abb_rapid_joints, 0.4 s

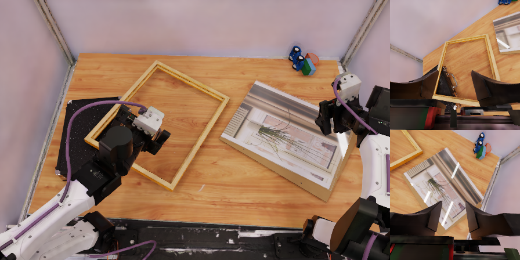R joints -22 71 59 -31 -32 -33, 335 -362 195, 77 26 -58, 38 -92 9, 66. L joints -36 47 34 -1 -20 21, 290 179 226, 94 -26 -23, -34 -84 -43, 92. Camera -171 12 950, 51 3 -86, 2 -100 -2
T_ROB_R: MoveAbsJ [-21.6,70.7,58.8,-31.4,-32.1,-33.0], vmax, fine, tool0;
T_ROB_R: g_MoveTo 65.5;
T_ROB_L: MoveAbsJ [-36.3,47.1,33.8,-0.8,-20.3,21.2], vmax, fine, tool0;
T_ROB_L: g_MoveTo 91.6;

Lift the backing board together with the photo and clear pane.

T_ROB_R: MoveAbsJ [-24.1,81.6,70.6,-46.4,-32.3,-53.9], vmax, fine, tool0;
T_ROB_R: g_MoveTo 52.7;
T_ROB_L: MoveAbsJ [-47.9,55.4,31.6,13.9,-28.9,34.2], vmax, fine, tool0;
